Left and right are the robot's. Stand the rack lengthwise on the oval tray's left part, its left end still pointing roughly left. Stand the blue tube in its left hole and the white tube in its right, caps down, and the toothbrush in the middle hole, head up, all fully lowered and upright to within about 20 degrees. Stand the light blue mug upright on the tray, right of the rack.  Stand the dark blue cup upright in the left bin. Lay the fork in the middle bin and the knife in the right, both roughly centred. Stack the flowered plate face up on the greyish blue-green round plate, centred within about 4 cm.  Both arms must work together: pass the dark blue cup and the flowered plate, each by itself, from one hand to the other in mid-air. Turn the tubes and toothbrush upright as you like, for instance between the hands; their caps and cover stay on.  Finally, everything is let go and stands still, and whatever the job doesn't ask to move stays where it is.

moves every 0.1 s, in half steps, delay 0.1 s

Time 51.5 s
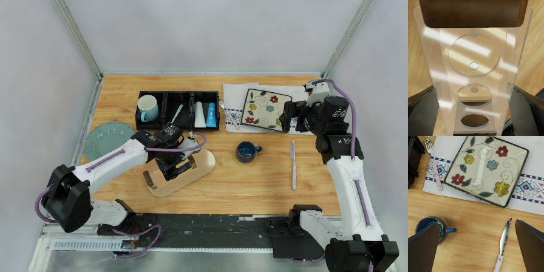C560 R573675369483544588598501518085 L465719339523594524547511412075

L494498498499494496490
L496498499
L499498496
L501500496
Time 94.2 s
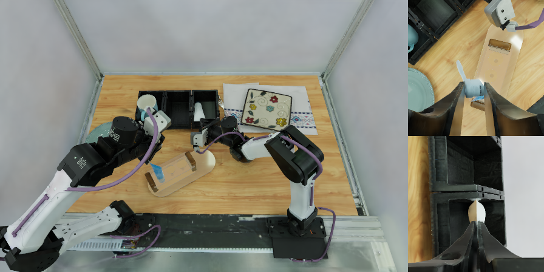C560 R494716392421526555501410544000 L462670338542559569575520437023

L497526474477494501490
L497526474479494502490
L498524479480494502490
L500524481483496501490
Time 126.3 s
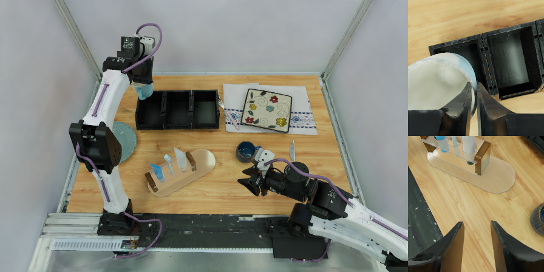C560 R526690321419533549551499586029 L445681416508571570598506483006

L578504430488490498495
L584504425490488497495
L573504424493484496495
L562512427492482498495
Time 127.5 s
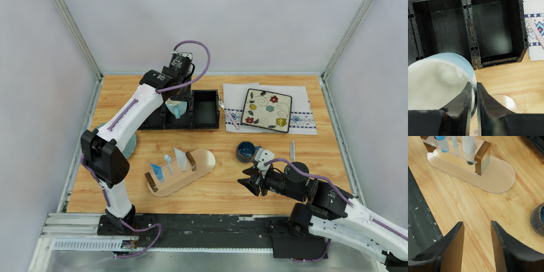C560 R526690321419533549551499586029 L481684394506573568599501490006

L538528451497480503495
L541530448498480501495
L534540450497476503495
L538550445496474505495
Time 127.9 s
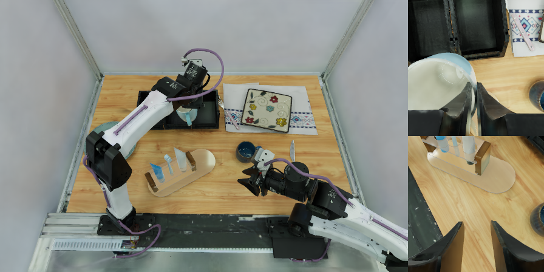C560 R526690321419533549551499586029 L492684387505572569600498495006

L530550451496478507495
L528558448493476508495
L522572450493472510495
L523586444492468512495
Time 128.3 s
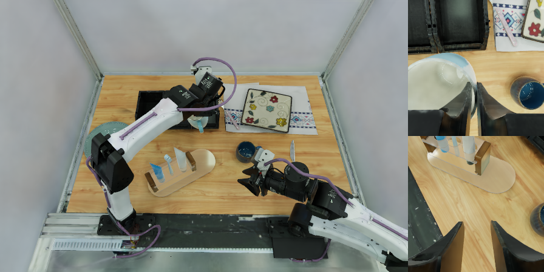C560 R526690321419533549551499586029 L502684380505571571600493500006

L516588448489472515495
L506594447488472517495
L490592451490472520495
L479590454492472520495
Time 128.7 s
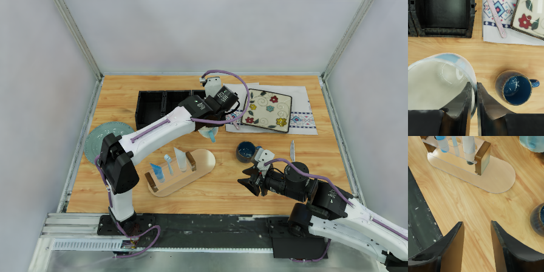C560 R526690321419533549551499586029 L510690373502572569599490508006

L475592453493474523495
L469592457493476523495
L463588464492476525495
L457582470494478525495
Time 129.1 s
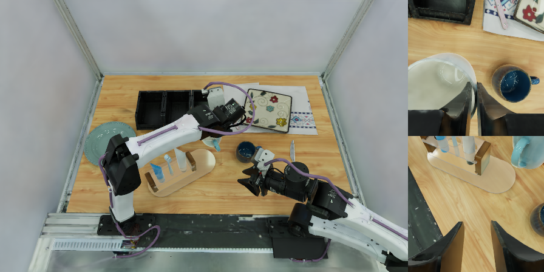C560 R526690321419533549551499586029 L512696368498573568598489514006

L456576474494480525495
L453574475496482528495
L453570477496484528495
L452568479496486528495
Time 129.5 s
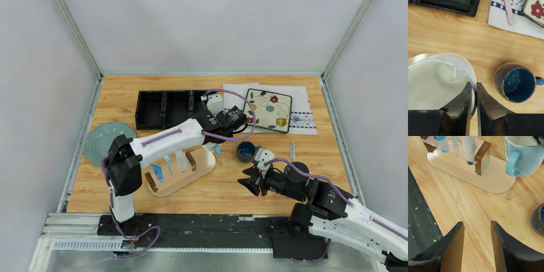C560 R526690321419533549551499586029 L512700365494574567597488521006

L450568480495486530495
L449566482495486530495
L451564483495486530495
L451566481494486532495
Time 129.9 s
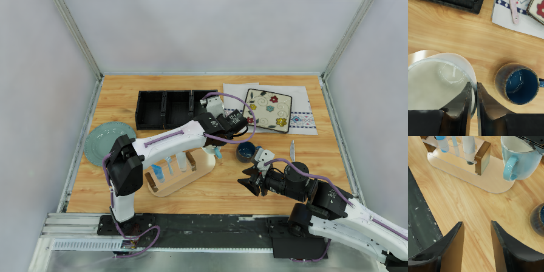C560 R526690321419533549551499586029 L512703364492574567596488524006

L450568480494488532495
L449562482494490532495
L448556484494492532495
L450550485496492532495
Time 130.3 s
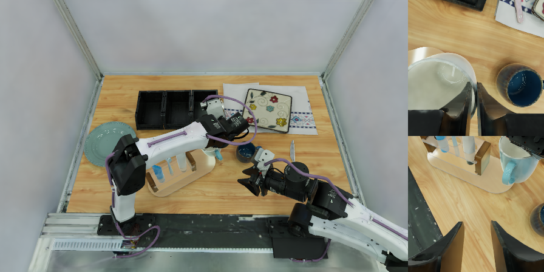C560 R526690321419533549551499586029 L512705364490575566596489526006

L450548487496492532495
L450548485496494532495
L450544485497494530495
L454540486496494528495
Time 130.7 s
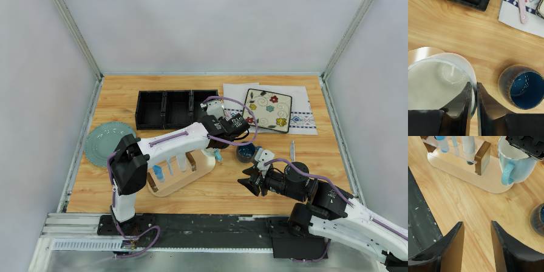C560 R526690321419533549551499586029 L511707363486574566596493528006

L462530488495496522495
L473514494498498514495
L482504497500500508495
L492496500
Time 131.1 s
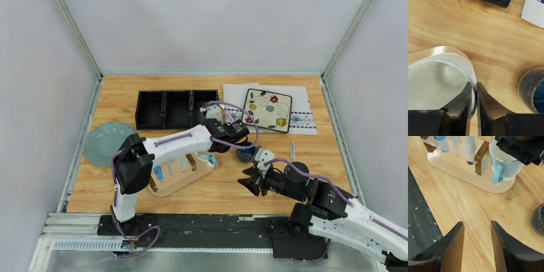C560 R526690321419533549551499586029 L506712362479574564596502529006

L498494499
L500494500
L502494501
L502494501
L502494501
L502494501
L502494501
L502494501
L502494501
L502494501
L502494501
L502494501
L502494501
L502494501
L506504502
L509512505498500499495
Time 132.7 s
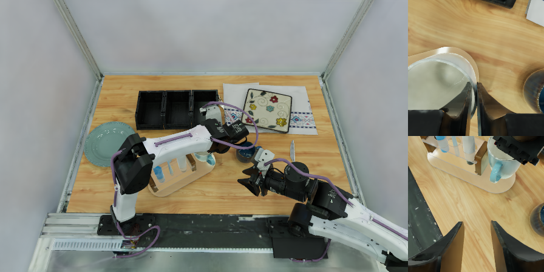C560 R526690321419533549551499586029 L505712362477573564596504529006

L513526506497500503495
L515538507496500507495
L515546507493500508495
L516550509493500508495
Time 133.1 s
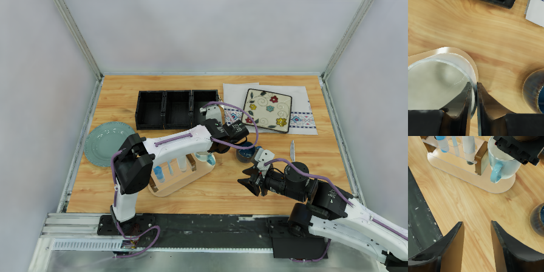C560 R526690321419533549551499586029 L506713362477573564596505529006

L515542507494500506495
L513528506
L513520506
L513518506
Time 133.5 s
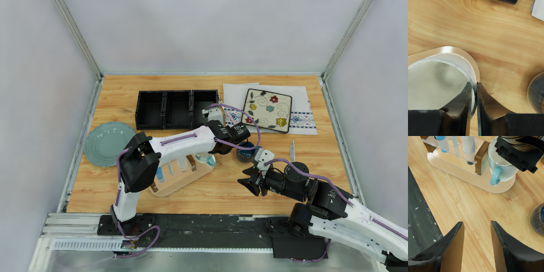C560 R526690321419533549551499586029 L506716362475574563595507529006

L513520506498498501525
L513520506498498501525
L509520505498498501522
L501526498496498505500
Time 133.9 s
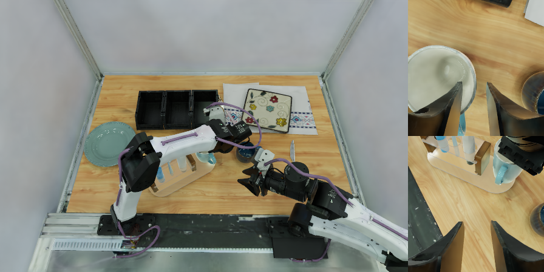C560 R526690321419533549551499586029 L508715363476574563595506529029

L495524496496500505500
L497516497
L497506497
L497504497
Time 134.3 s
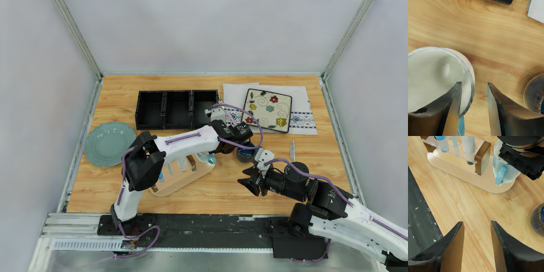C560 R526690321419533549551499586029 L508718363475574563595508529030

L497504497
L497504497
L497504497
L496484493501500496500
L499460489503502490500
L500428485506508487500
L500398481511514485500
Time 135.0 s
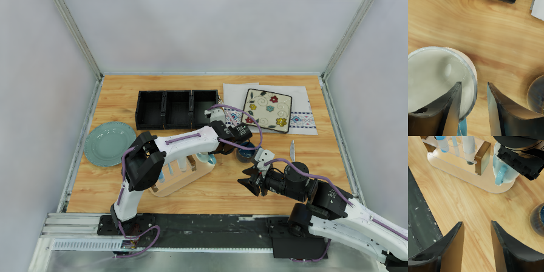C560 R526690321419533549551499586029 L507718363474574563595509529030

L503404482509516486500
R501500511500512500500 L495402475512526489500
R504500522499522502500 L487410473512536495500
R505500525499524502500 L487428475511534497500
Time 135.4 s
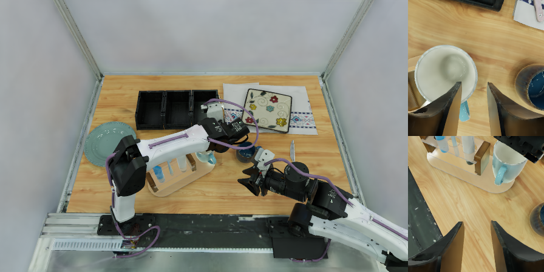C560 R527690321420533551554500584029 L505705361484571568598502521030

R506502535496534505500 L487416475514542494500
R509504547496544505500 L488412471517548491500
R510508555494552506500 L481416465519556493515
R511512560493558508500 L485410462520560489515
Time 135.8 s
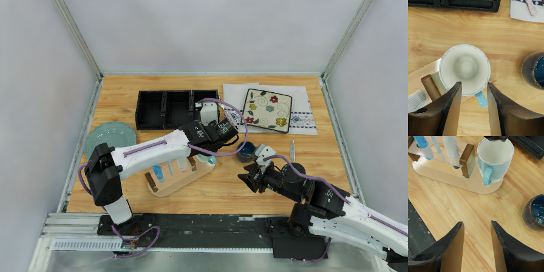C560 R527691326429533562566502575029 L499695357497566575600501504034

R515512561495560511500 L490414465522562488511
R515512561495562511500 L492424466522562490500
R515512559496562511500 L491434468524562491500
R515512559496562513500 L492438472524560491500
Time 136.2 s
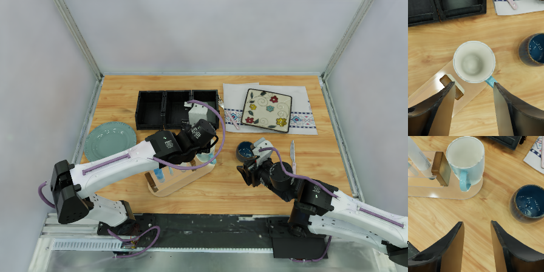C560 R528694333445535576582505557029 L494686352516560579598498481044

R516510557498562514500 L491444474522556490500
R517508555499562516500 L492446479522550490500
R517508555499562516500 L496452480519546491500
R517504553500562519500 L500458481519542491500
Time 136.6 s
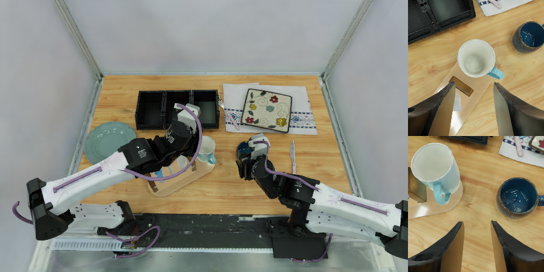C560 R529701341470539587595508530029 L488680348536551578591499458044

R517498555500562521500 L501462484517536491500
R517492555502564521500 L503464484516534490500
R517490555502564521500 L504464487516530490500
R518494551502564520500 L505464489514528490500
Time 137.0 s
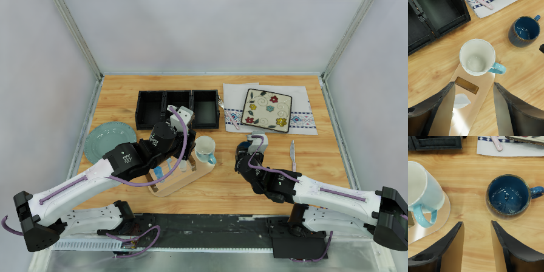C560 R530704348491541591599514503029 L485678346545547576585501448044

R523502547499562516500 L508468488513526491500
R528506546498562514500 L509468490511524491500
R531508543496562513500 L510470488511522491500
R531510541496562511500 L509470490511520491500
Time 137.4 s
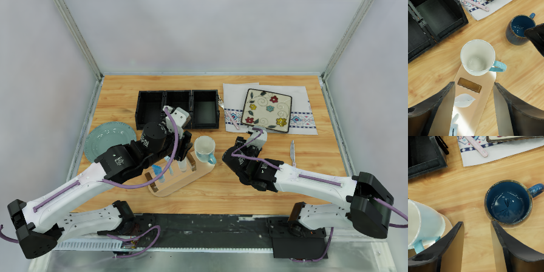C560 R530707356512545589594523476029 L483676346551545574582502443044

R532512539495560509500 L509472490511520491500
R533512537496558507500 L511470491512520489500
R532512533495552503500 L511470493512518489500
R529508528498546501500 L512470493512518489500
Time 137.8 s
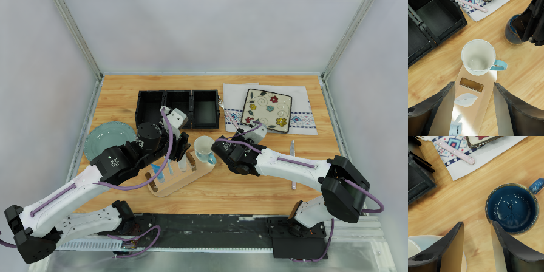C560 R530711363530551580582528451029 L482676345553543573580504440044

R527506521496538499500 L512470493509516490500
R526504518497532497500 L512470493509516490500
R525500514497528495500 L511470493509516490500
R522500511497524495500 L511470493509514490500
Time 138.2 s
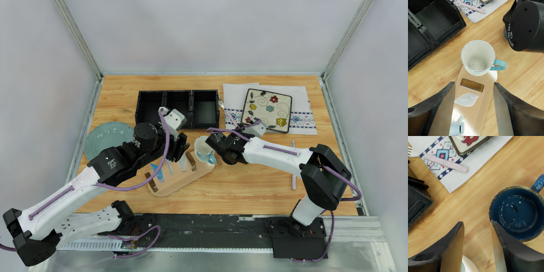C560 R531713368541554574572531438029 L481675345556541572578504437044

R520502508496520493500 L509472492509514490500
R519502506496518493500 L511474493509514490500
R519502506494516492500 L510476495509512492500
R518502503494516494500 L512474495509512490500
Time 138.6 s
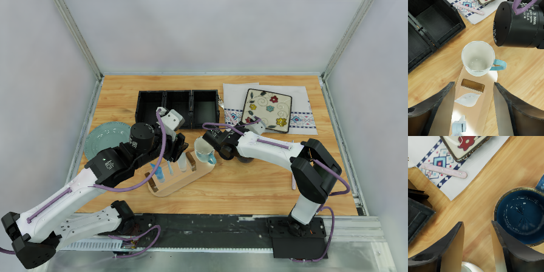C560 R531714370546555570566532432029 L480674345557540572577505436044

R516502503494514494500 L512474495509512490500
R516504503494512494500 L512474495507512490500
R515502498494508492500 L512474495507510490500
R516498496495506490500 L514474496507510490500
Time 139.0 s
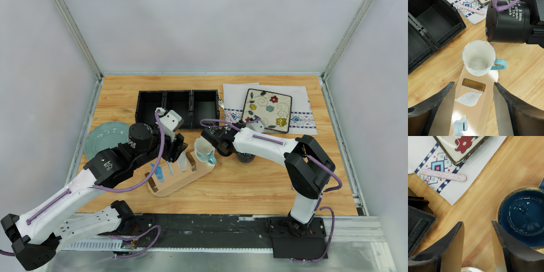C560 R531716372549557566561533428029 L480675345557540571576505436044

R514494494495504490500 L516474496507510492500
R514492494495502490500 L514476496507510492500
R515494492495502490500 L509482499506506495500
R515494492495502488500 L506486500503504497500
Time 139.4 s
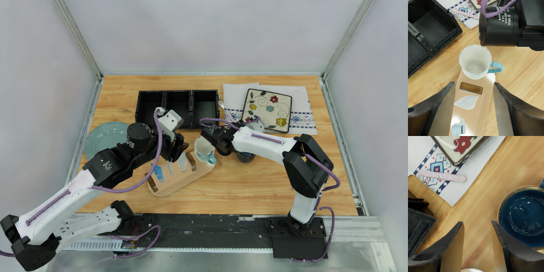C560 R531716372549557566560532427029 L481672344562537570574504433044

R514496494495502490500 L502492501
R512498493497500491500 L500494500
R512498495498500493500 L499496502
R509498499 L499496502
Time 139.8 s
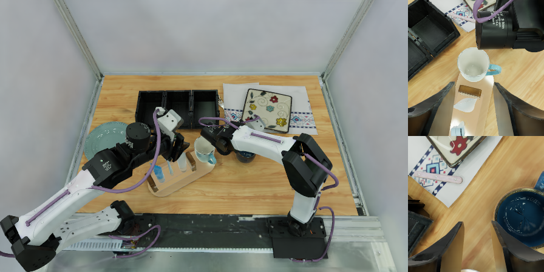C560 R532716372551557564560529426029 L482672344563536569573504432044

R506496500 L499496502
R504496501 L499496502
R501496502 L499496502
R501496502 L499496502
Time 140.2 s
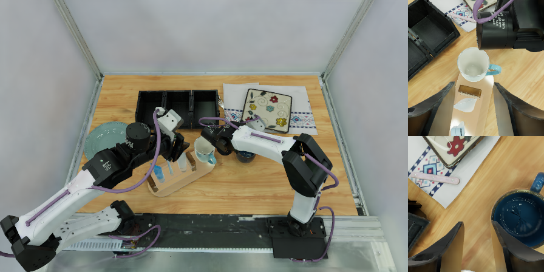C560 R532716371552557564561528426029 L482672344563536569573504432044

L499496502
hold
hold
hold
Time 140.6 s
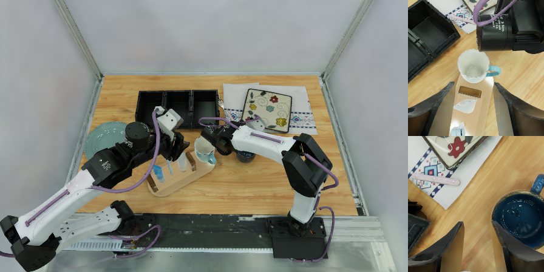C560 R533715371552556564561528426029 L482671344563535570573504432044

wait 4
R507510498499500498500
R513518498495502494500
R520528498492504491500
R522538496491504489500
R520546496489504488500
R516548495489502488500
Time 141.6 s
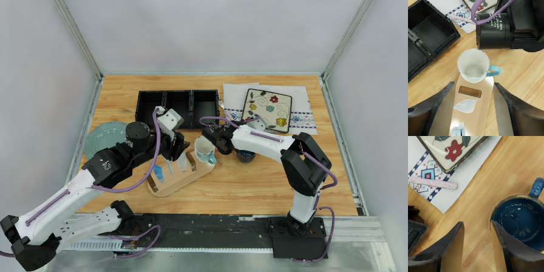C560 R534717372554556563560526424029 L482671344563535570573504432044

R512542495489502488500
R509538497490502491500
R507534496492502491500
R507530498492502493500
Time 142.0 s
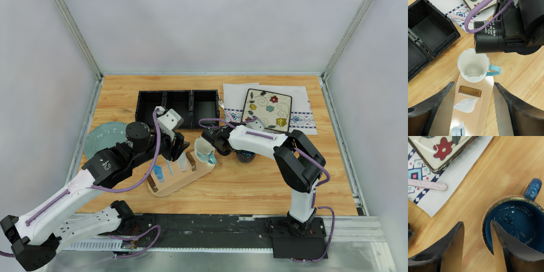C560 R536722372557556560561520423029 L482671344563536569573504432044

R506526500494502494500
R506526500494502494500
R504526499494502494500
R502524501495500494500
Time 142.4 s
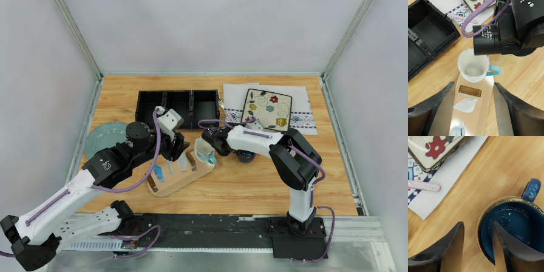C560 R537725372559556558561517422029 L482671344563536569573504432044

R502518501
R499512502
R499508502498500499471
R499510502498500499471
